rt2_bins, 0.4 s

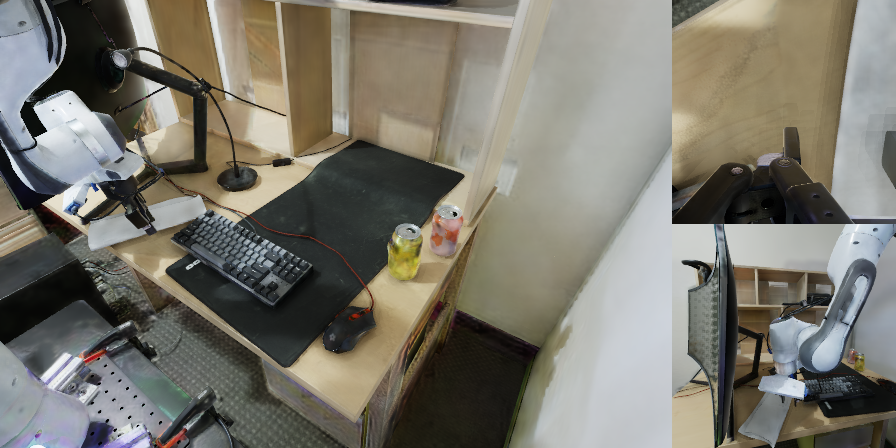R 396 319 39, 16 -11 -98, 48 87 -2, 50. Camera 89 -491 632, 62 46 -64, 58 -81 -1

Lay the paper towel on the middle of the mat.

0 128 128 120 127 128 128 121
